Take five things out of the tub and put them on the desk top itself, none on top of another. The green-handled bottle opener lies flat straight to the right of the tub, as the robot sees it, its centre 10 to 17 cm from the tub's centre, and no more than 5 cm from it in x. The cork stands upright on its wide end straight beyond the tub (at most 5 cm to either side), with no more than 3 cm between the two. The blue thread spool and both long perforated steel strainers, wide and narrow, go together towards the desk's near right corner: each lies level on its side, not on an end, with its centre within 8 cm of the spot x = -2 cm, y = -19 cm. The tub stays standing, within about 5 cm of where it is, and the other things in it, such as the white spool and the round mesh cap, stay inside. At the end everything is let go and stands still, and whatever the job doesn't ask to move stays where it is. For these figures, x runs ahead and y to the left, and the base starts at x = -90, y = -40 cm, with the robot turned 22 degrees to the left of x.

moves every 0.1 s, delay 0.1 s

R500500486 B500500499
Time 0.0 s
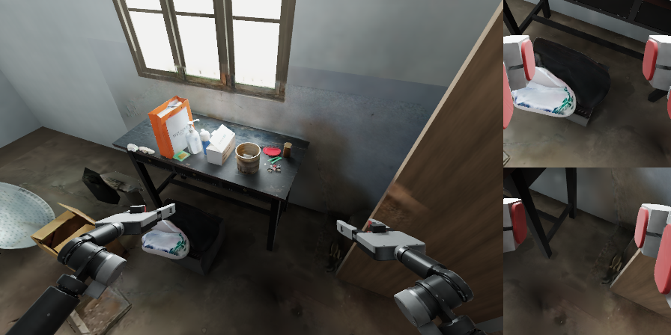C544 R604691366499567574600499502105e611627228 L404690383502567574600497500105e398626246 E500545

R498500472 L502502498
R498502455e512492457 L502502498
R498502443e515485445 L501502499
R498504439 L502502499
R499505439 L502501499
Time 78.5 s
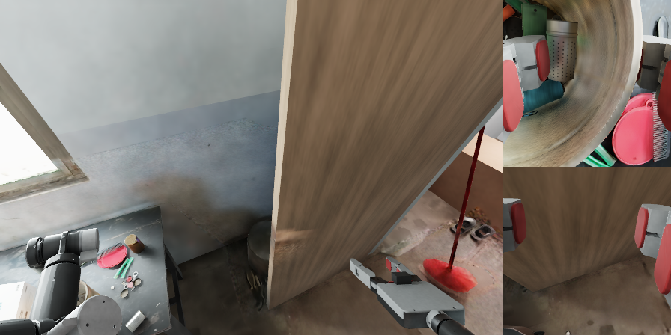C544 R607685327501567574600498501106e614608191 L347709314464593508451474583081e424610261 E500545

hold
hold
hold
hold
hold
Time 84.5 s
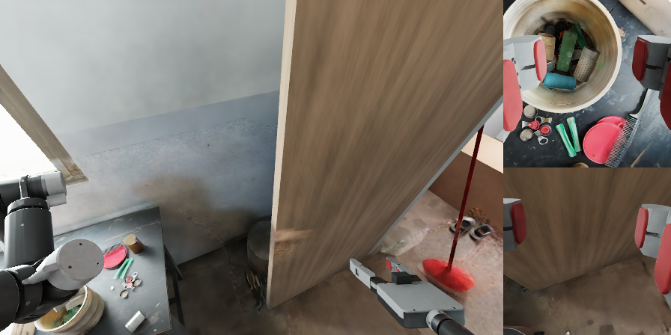C544 R607685327501567574600498501106e614608191 L350682303480596482414492550081e413597281 E500545

L509497494498500494505
hold
hold
hold
hold
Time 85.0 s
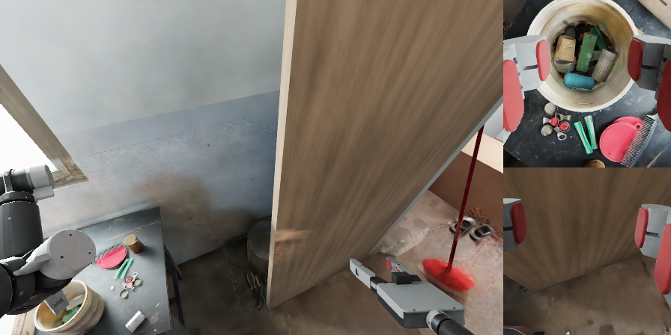C544 R607685327501567574600498501106e614608191 L353681300488597479413500550081e410595283 E500545

hold
hold
hold
hold
hold
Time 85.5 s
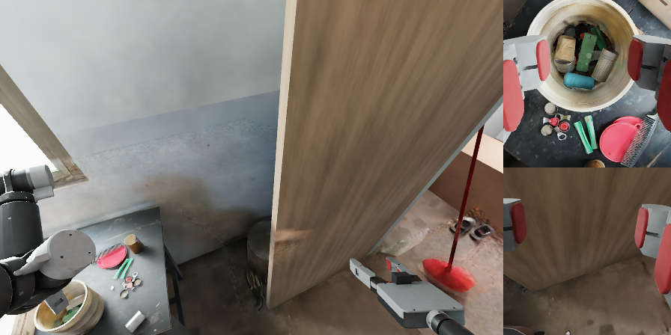C544 R607685327501567574600498501106e614608191 L353681300488597479413500550081e410595283 E500545

hold
hold
hold
hold
hold
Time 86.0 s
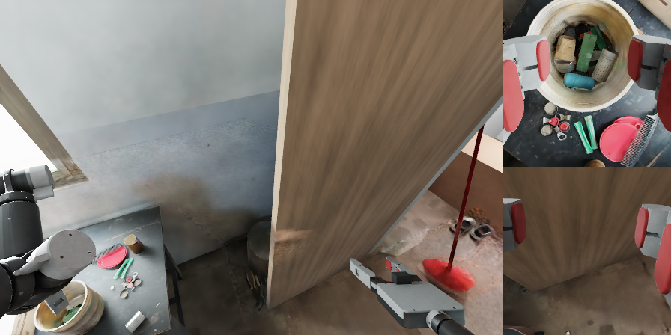C544 R607685327501567574600498501106e614608191 L353681300488597479413500550080e410595283 E500545

hold
hold
hold
hold
hold
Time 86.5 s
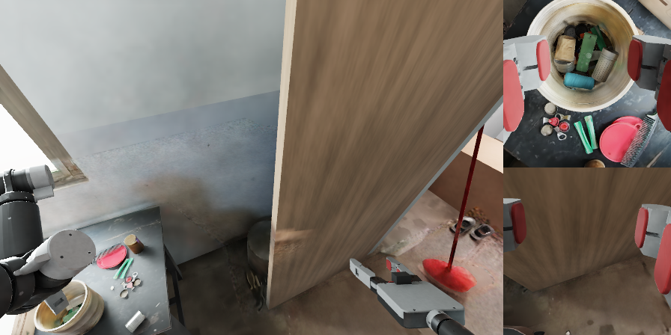C544 R607685327501567574600498501106e614608191 L353681300488597479413500550080e410595283 E500545

hold
hold
L498504496500505501482
L496508493500511501484
L496510492500512500484
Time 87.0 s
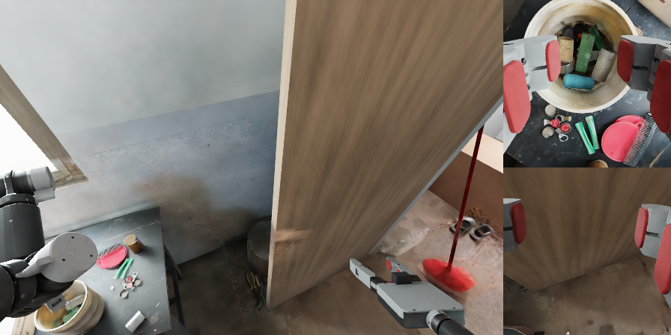C544 R607685327501567574600498501106e614608191 L353682300486597480417499555061e411597282 E500545

L496510492500512500484
L496512493500510500491
L497514493500507500489
L499522495500503500500
L499529498
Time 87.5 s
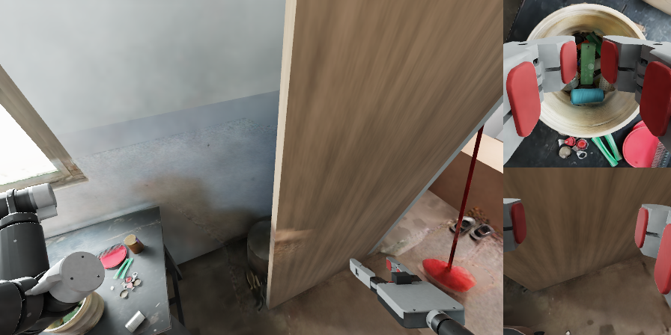C544 R607685327501567574600498501106e614608191 L350689296483597483428499569032e413603276 E500545

L500531498
L500531498
L499526496498500501500
L497521495496501503500
L496518495495501504500
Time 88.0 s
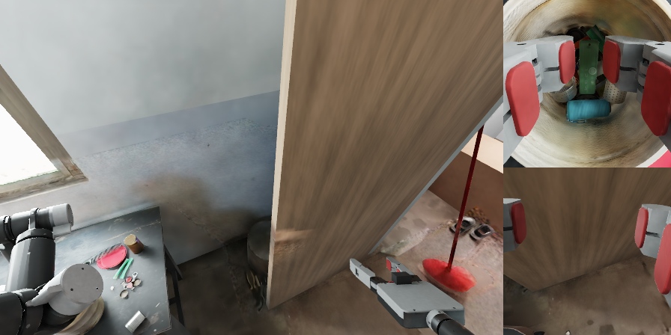C544 R607685327501567574600498501106e614608191 L350705296482597482428499569032e412606272 E500545

L496517495495500504500
L497509497498500502500
L500502498
hold
hold
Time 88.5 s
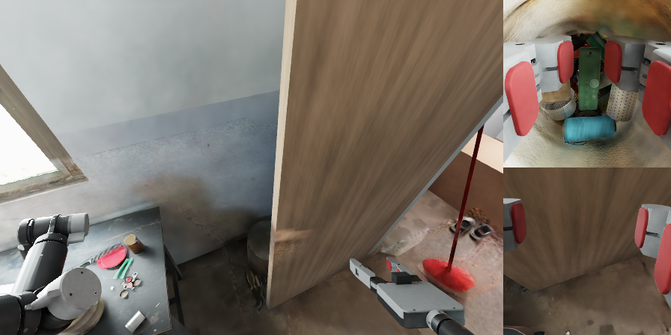C544 R607685327501567574600498501106e614608191 L349710294478595478428499569034e411607271 E500545

hold
hold
hold
hold
hold
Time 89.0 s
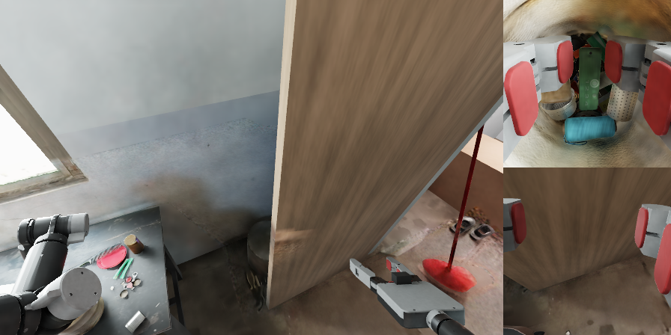C544 R607685327501567574600498501106e614608191 L349710294478595478428499569036e411607271 E500545

hold
L498503499498501502500
L497506498496501503500
L497506498496501502500
L497506499497502502500
L498505500
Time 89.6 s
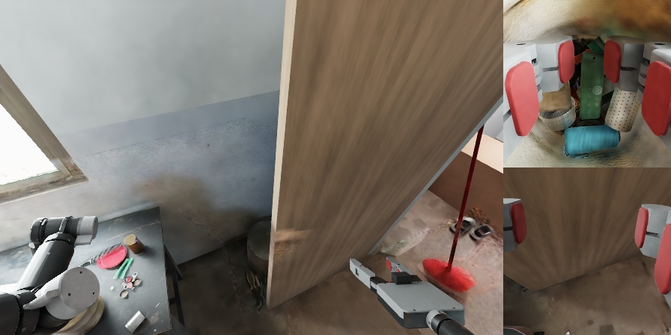C544 R607685327501567574600498501106e614608191 L348712293474593473429501571034e409606272 E500545

L499504500
L500504500
L500504500
L500502500
L500503496
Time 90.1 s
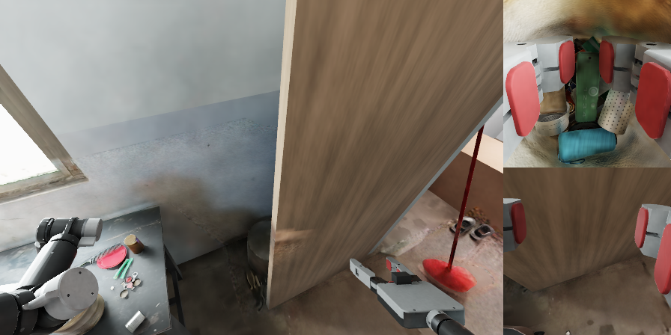C544 R607685327501567574600498501106e614608191 L347714294472592473430500571032e408606273 E500545

hold
L501501494
L501499499
hold
hold
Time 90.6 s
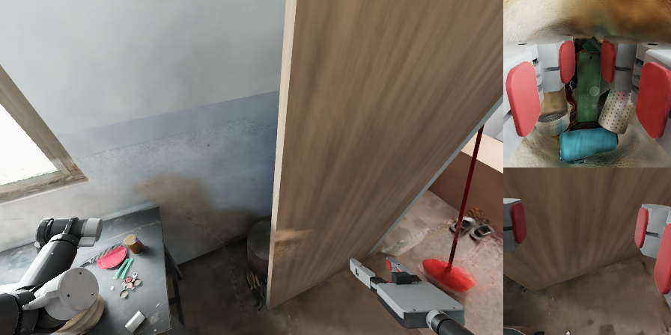C544 R607685327501567574600498501106e614608191 L347714294472592473430500572034e408606272 E500545

hold
L500499500500500500490
L500499500500500500490
hold
hold
hold
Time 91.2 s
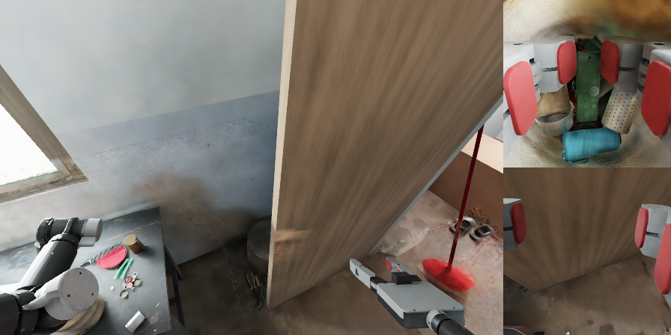C544 R607685327501567574600498501106e614608191 L347714294473592473430500571025e409606272 E500545

hold
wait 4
L501498501
L501496501501500500500
L502494502
L502493502
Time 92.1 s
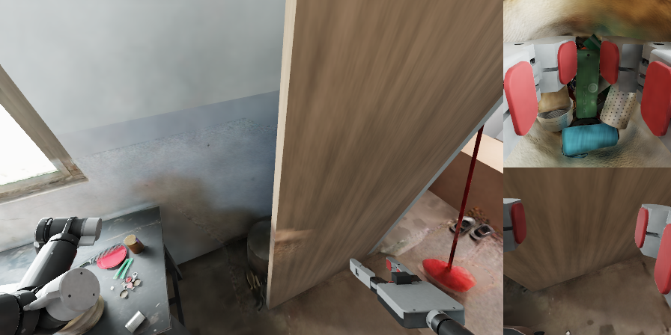C544 R607685327501567574600498501106e614608191 L348713295473593474430499571024e409606272 E500545

L501493502
L501492501
L501491501
L501491501499500501500
L501495501
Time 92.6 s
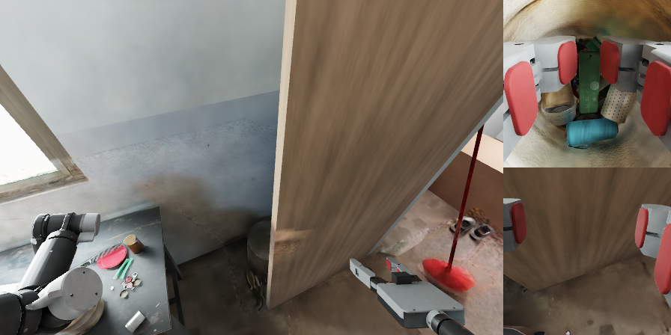C544 R607685327501567574600498501106e614608191 L348709294473592473430500571024e411606272 E500545

hold
hold
hold
L500494501502500498500
L501490501505500495500
L502491504509499492500
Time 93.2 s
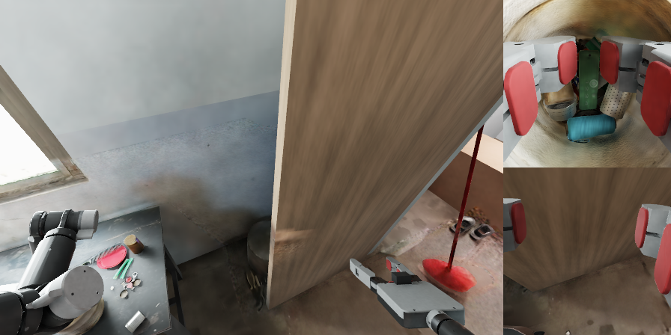C544 R607685327501567574600498501106e614608191 L348706295474593475430500572024e411606273 E500545

L503494504511499489500
L503494503512499488500
L502494502512499489500
L501490502508499493500
L500485501504499496500
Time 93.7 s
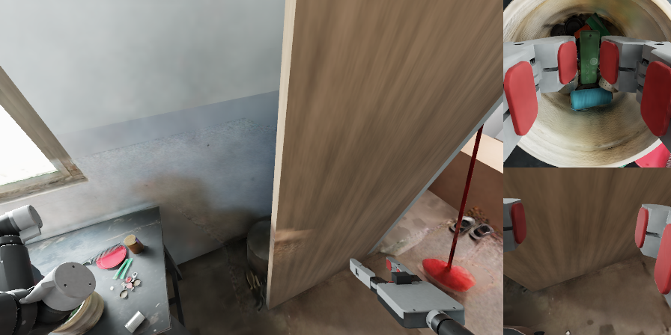C544 R607685327501567574600498501106e614608191 L351702296494600494430500571024e409606271 E500545

L500475501502500498500
L499465501
L500469503500502500500
L501477504500504501500
L501484504499515504521
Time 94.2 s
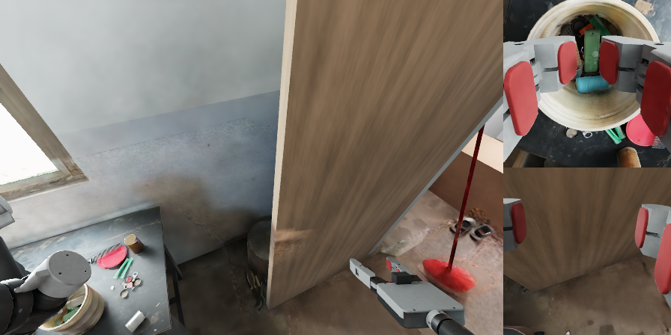C544 R607685327501567574600498501106e614608191 L351689296496600496431500572024e408604274 E500545

L502489505498526507521
L503491504497528507523
L505492505496528507517
L504492506497528508522
L505492506497529507517
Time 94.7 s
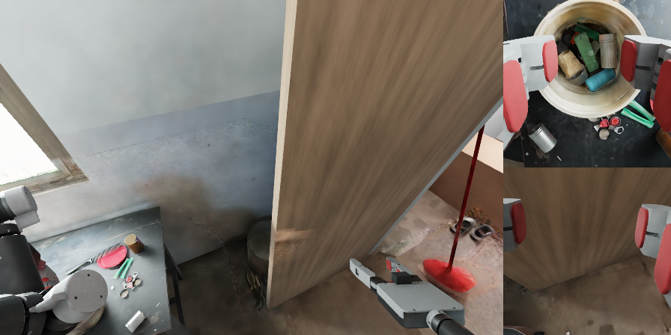C544 R607685327501567574600498501106e614608191 L352682299482598496472498596070e414607271 E500545

L504496503498516504505
L501500501499503501500
hold
hold
hold
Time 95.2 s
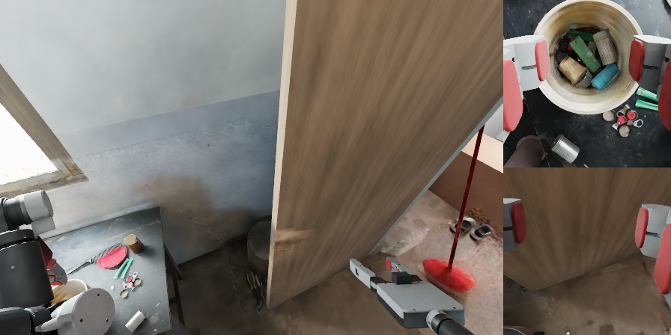C544 R607685327501567574600498501106e614608191 L353681300476597498492500600081e418609267 E500545

hold
hold
hold
hold
hold
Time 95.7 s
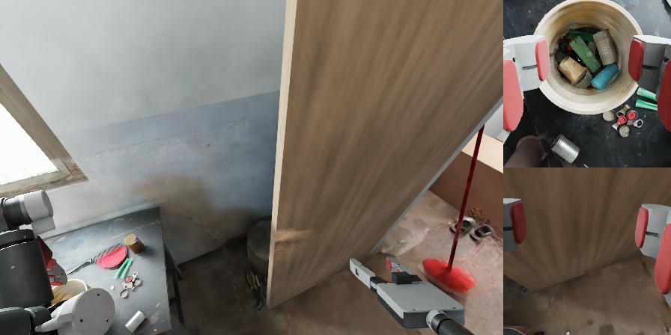C544 R607685327501567574600498501106e614608191 L353681300476597498492500600081e418609267 E500545

hold
hold
hold
hold
hold
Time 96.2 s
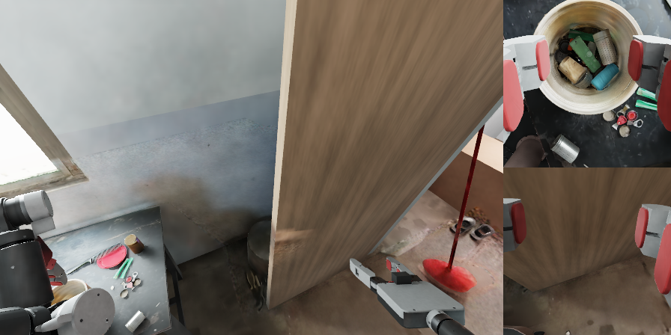C544 R607685327501567574600498501106e614608191 L353681300476597498492500600081e418609267 E500545

hold
hold
hold
hold
hold
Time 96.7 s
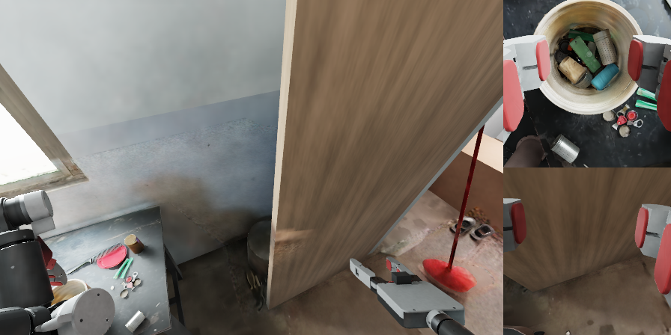C544 R607685327501567574600498501106e614608191 L353681300476597498492500600081e418609267 E500545

hold
hold
hold
hold
hold
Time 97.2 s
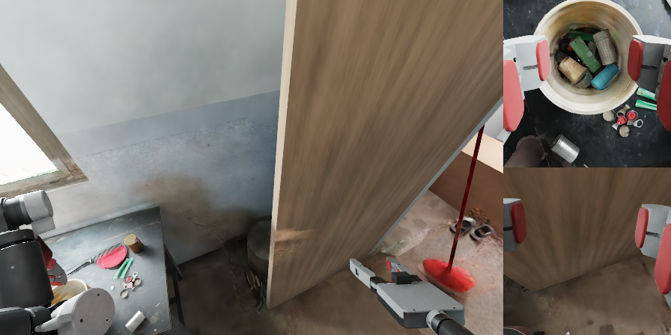C544 R607685327501567574600498501106e614608191 L353681300476597498492500600080e418609267 E500545

hold
hold
hold
hold
hold
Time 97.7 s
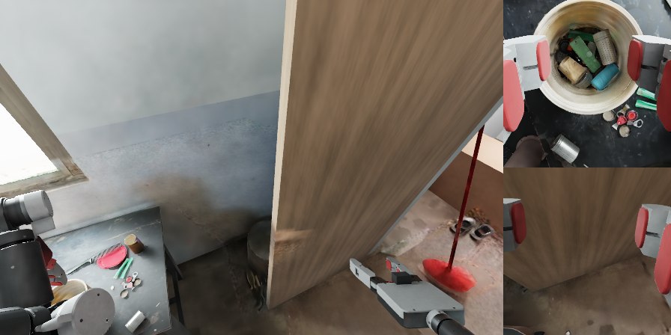C544 R607685327501567574600498501106e614608191 L353681300476597498492500600080e418609267 E500545

hold
hold
L493501492494515494500
L487503485488530489500
L480502483487533489495
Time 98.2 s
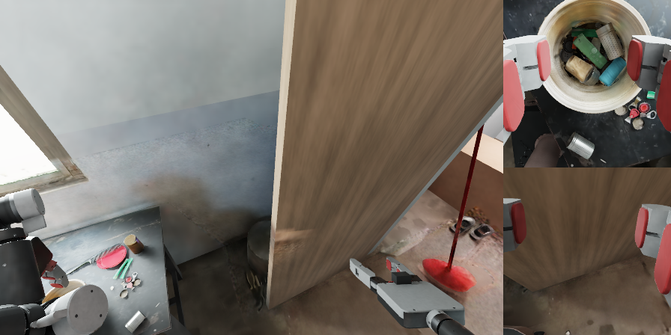C544 R607685327501567574600498501106e614608191 L352682298482598495510507599079e411608268 E500545

L480503482486534488495
L482505483485534488500
L484507485485534488500
L489517490492519493500
L493525494499503499500
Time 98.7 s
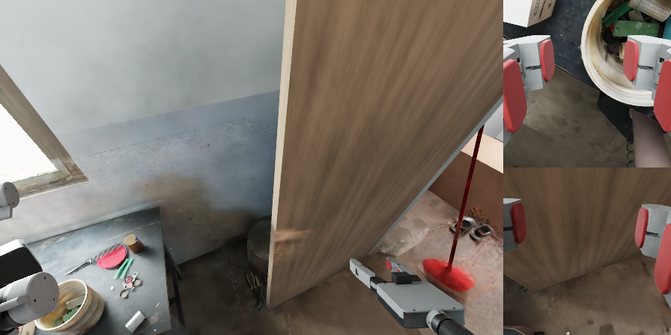C544 R607685327501567574600498501106e614608191 L344686290495597476568520571072e388604271 E500545

L498530496
L499532499
L501528499
L501523498
L500520499
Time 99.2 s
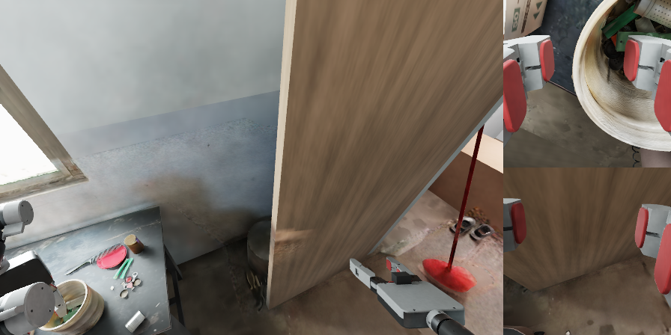C544 R607685327501567574600498501106e614608191 L342701290495597476569520570072e386606268 E500545

L500519499
L500515499
L499510500499501500500
L498508501500503500500
L497507502500504500500
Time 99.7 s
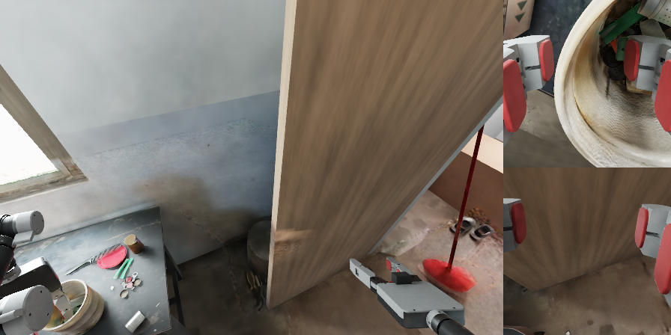C544 R607685327501567574600498501106e614608191 L342710289495597476570521569073e385606267 E500545

L497506503500503500500
L496506503500503500500
L497507503500504500500
L497506503500504500500
L498503503
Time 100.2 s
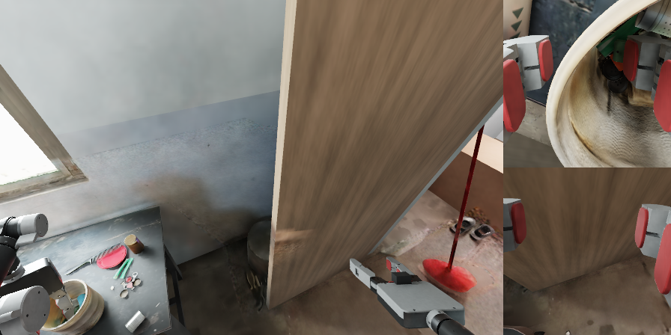C544 R607685327501567574600498501106e614608191 L340712291493597476574521564074e384606268 E500545

L500500500500500500500
L500500500500500500500
L510500490498501498500
L504496496
Le501501500
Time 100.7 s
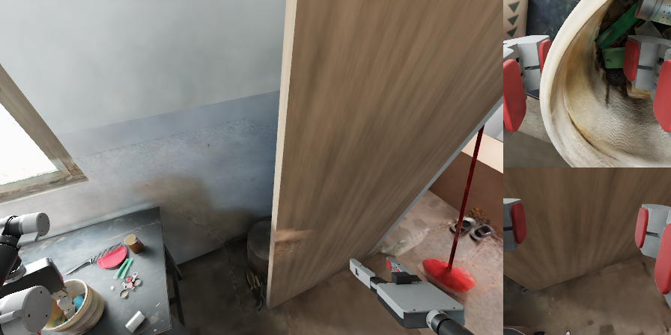C544 R607685327501567574600498501106e614608191 L342712291494597476575520562073e385606268 E500545

hold
hold
hold
L501494499
L500489500
L500485500
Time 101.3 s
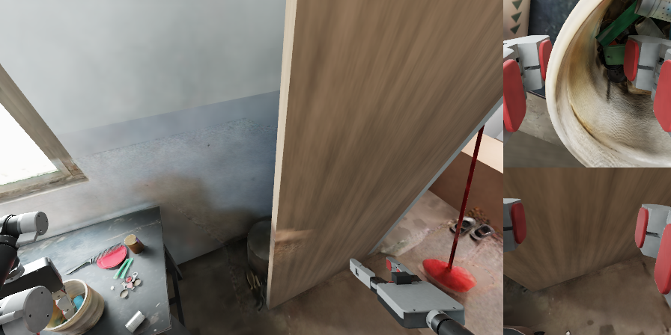C544 R607685327501567574600498501106e614608191 L342710290494597475576520562073e386606268 E500545

L500481500
L500472501
L500465501
L499463502
L499462502
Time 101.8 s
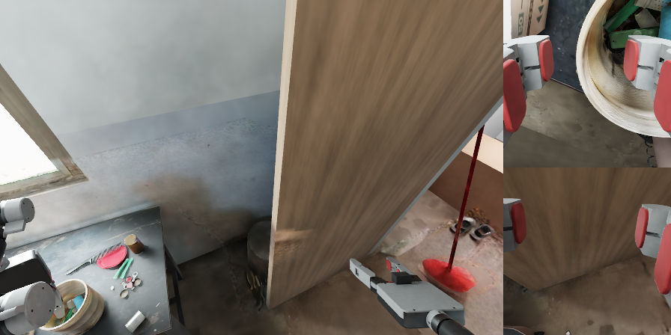C544 R607685327501567574600498501106e614608191 L343696289494597475576521562073e387606268 E500545

L505468507505498502500
L509474512510497504500
L519485518518495506505
L526493525525493507505
L525497520522493506500
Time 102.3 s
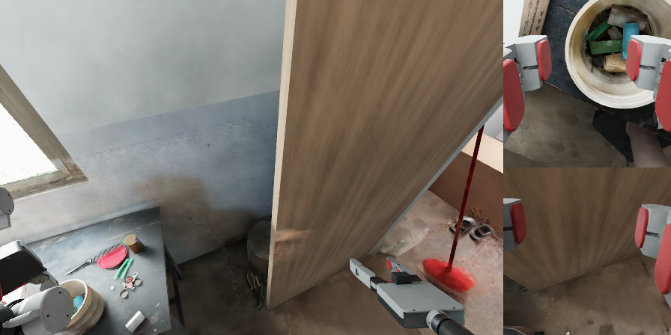C544 R607685327501567574600498501106e614608191 L348681297488599496570511570077e397610266 E500545

L520498515518494505505
L512500506509497502505
L505501499
hold
hold
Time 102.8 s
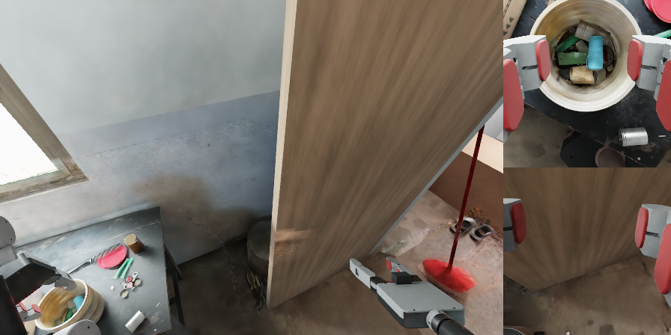C544 R607685327501567574600498501106e614608191 L354681301482597515565500576080e412615256 E500545

hold
hold
hold
hold
hold
